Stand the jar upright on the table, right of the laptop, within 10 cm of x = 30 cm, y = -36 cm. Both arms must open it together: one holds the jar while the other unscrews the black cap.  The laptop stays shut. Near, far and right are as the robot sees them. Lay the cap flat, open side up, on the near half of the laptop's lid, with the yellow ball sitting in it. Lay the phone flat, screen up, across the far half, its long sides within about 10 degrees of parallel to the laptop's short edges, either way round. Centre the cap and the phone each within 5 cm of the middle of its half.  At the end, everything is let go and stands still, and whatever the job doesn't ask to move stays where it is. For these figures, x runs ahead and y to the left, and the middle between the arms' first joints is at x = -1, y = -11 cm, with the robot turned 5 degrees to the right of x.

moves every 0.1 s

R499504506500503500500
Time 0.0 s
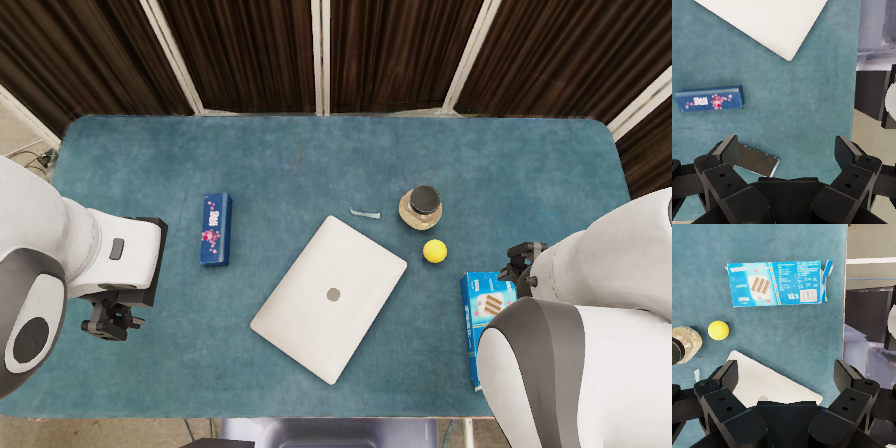C569 R560642273499600501495501400085e554558155 L435641280500600501496501400085e428559161

R498507512500507500500
R495517527500515500500
R492526540498521500500
R489537557497529501500
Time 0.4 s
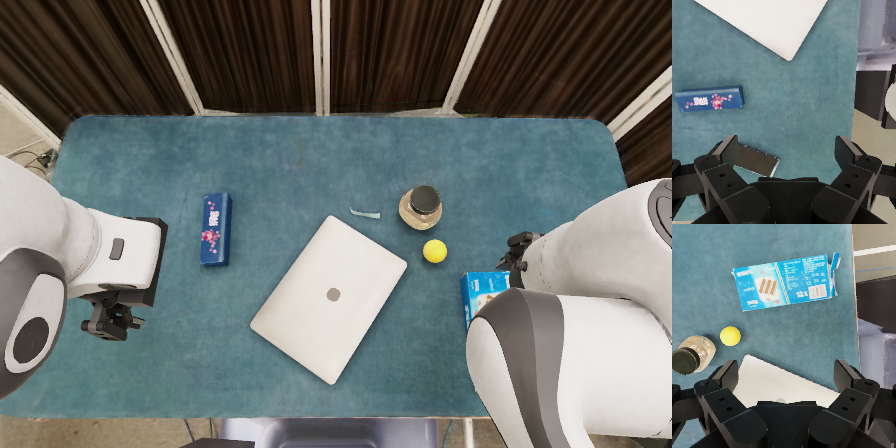C569 R559645280500600504481504402085e553556161 L435641280500600501496501400085e428559161

R487545569496534502500
R487550578496538502500
R486553582495539503500
R485553584496540503500
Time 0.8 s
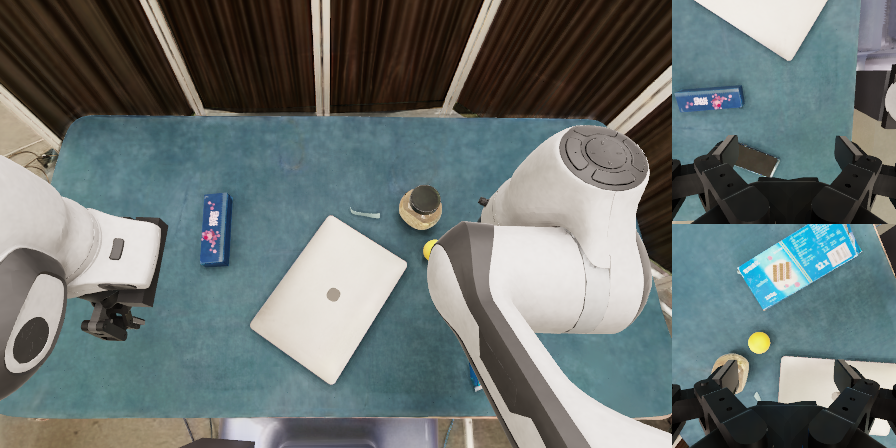C569 R556657300501600504446504416085e553551186 L435641280500600501496501400085e428559161

R485552585496541503500
R487550584497540503500
R489549583497539501500
R492545575498535500500
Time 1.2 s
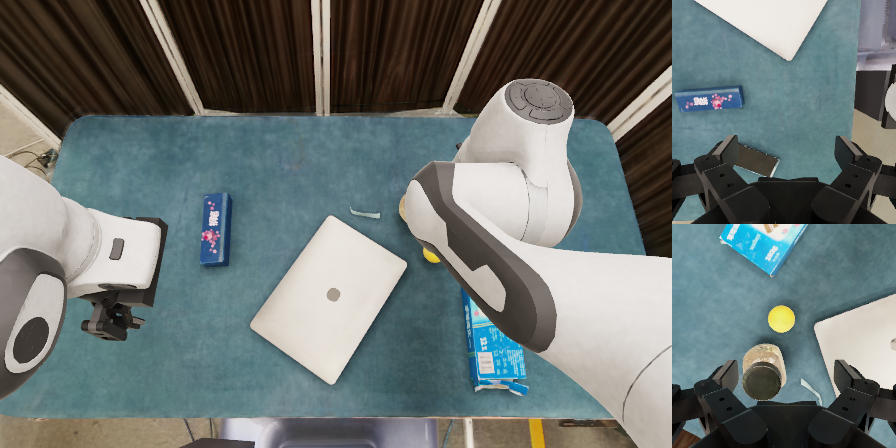C569 R551671322499600502416500445085e555554214 L435641280500600501496501400085e428559161

R492541568498532499500
R493532553498524499500
R494524541499518499500
R497514526499510498500
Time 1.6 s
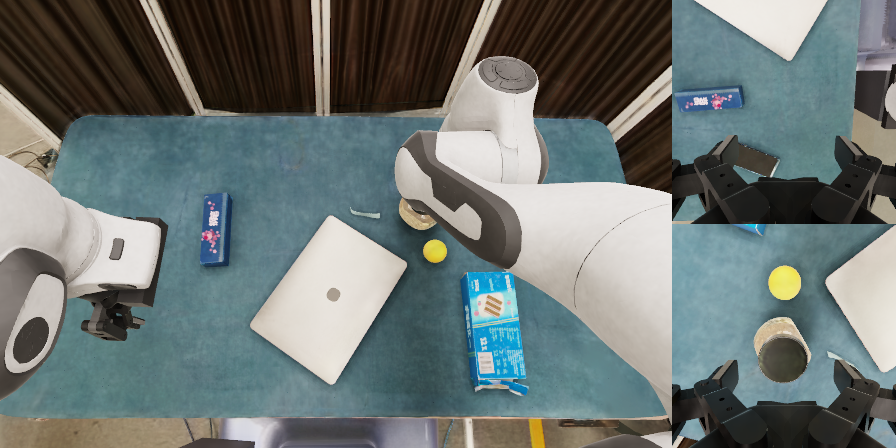C569 R549680337497600501406498467085e557561231 L435641280500600501496501400085e428559161

R500507514499506498500
R502503506499503497500
R502502502499502497500
R502503500499501497500
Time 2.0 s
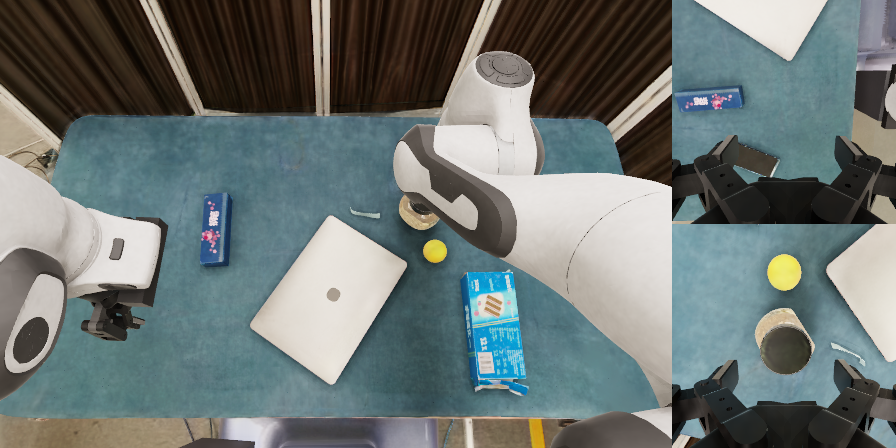C569 R549680340498600501405498470085e557563234 L435641280500600501496501400085e428559161

R502503500499501497500
R501503500
R500503500
R500502501
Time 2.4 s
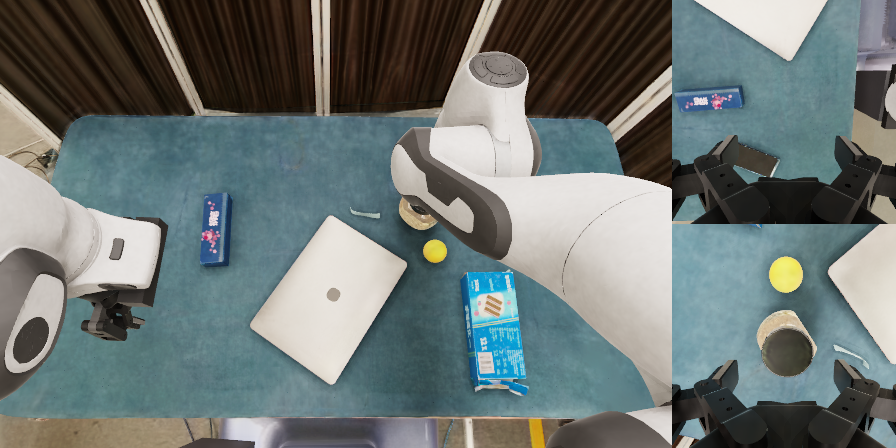C569 R549681339500600501404500471085e557563234 L435641280500600501496501400085e428559161

R501502501
hold
hold
hold
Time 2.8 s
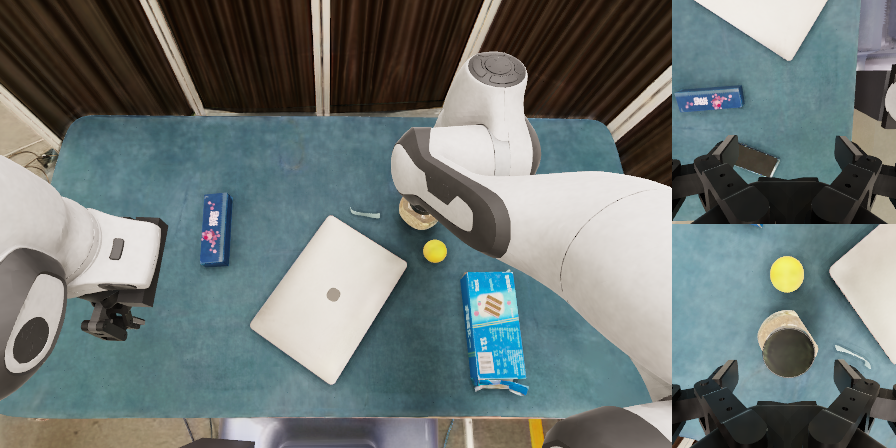C569 R549681340500600500404500471085e557564235 L435641280500600501496501400085e428559161

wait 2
R498504501
R497509501
R496521502
R495531503
R496536504
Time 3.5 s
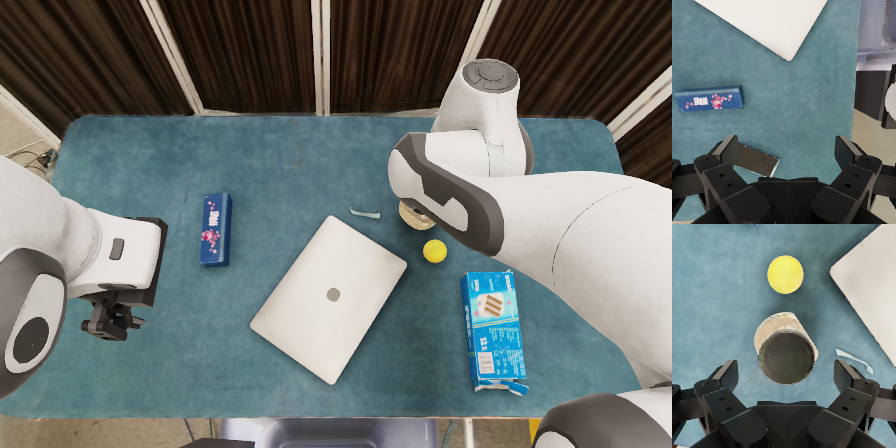C569 R548686339500600499404500471085e557565237 L435641280500600501496501400085e428559161

R497537504
R499530504
R500523504
R500512504
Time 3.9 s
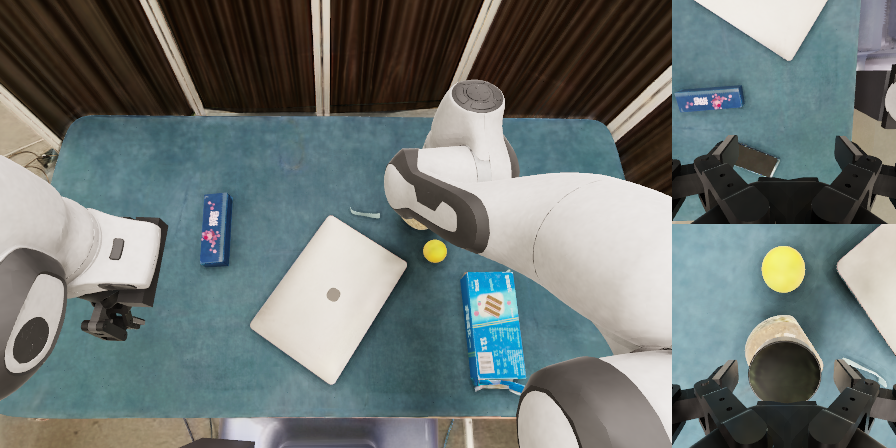C569 R548696339500600498404499471085e557569242 L435641280500600501496501400085e428559161

R500504504
R499499504
R499498504
R500499502
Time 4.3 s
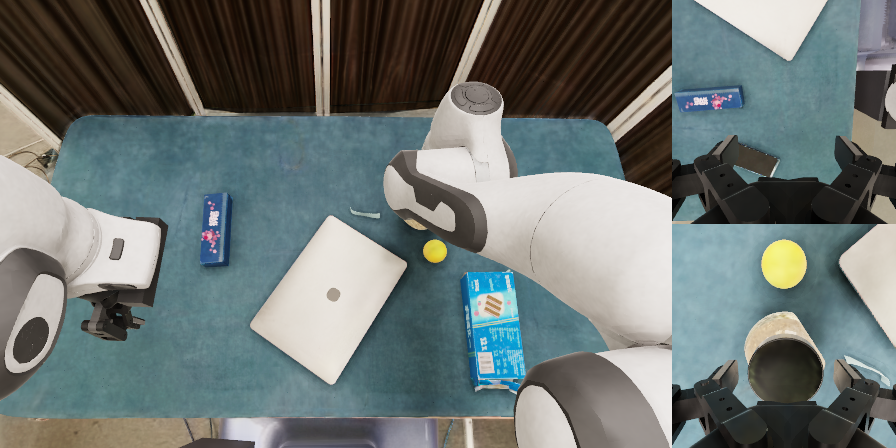C569 R548697341500600500404500471085e557569242 L435641280500600501496501400085e428559161

hold
hold
R500500498
R500500498
R500500497
R500500497
R500500497
R500500498
R500500498
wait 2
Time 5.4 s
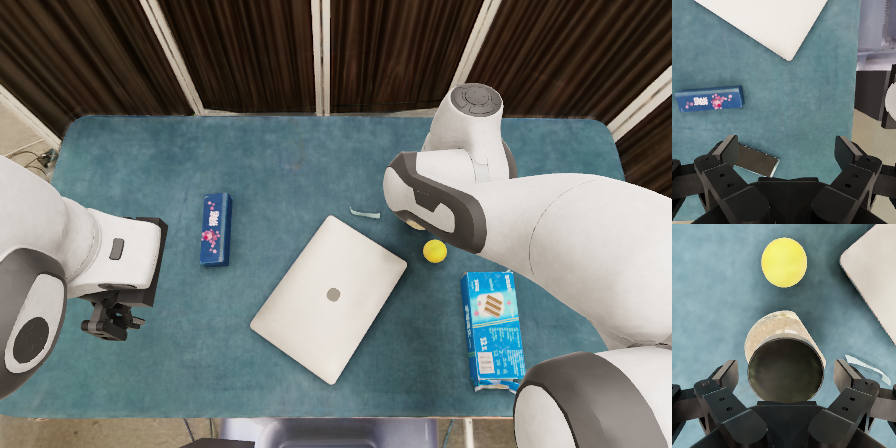C569 R548697341500600500404500471085e557569242 L435641280500600501496501400085e428559161

hold
R500498499
R500498499
R500498499
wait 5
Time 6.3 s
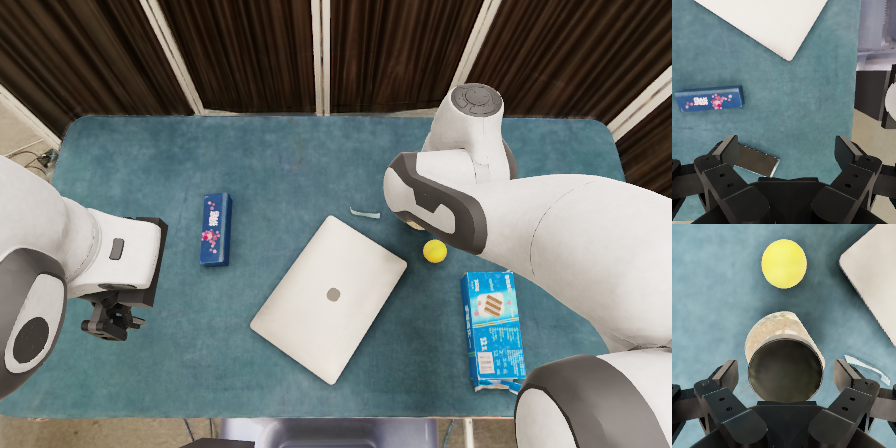C569 R548696340500600501404500471085e557569242 L435641280500600501496501400085e428559161

hold
hold
R500500501499500500460
R500500501499500500460
R500500501499500500460
